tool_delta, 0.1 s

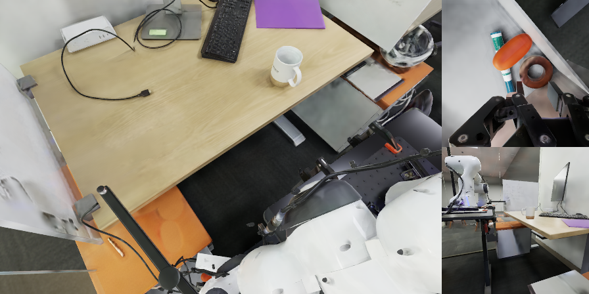R -7 998 -64, -1 100 5, 99 2 -14, 37. Camera 676, 1 89 45, 100 -1 0

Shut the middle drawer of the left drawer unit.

R499502480499500495499
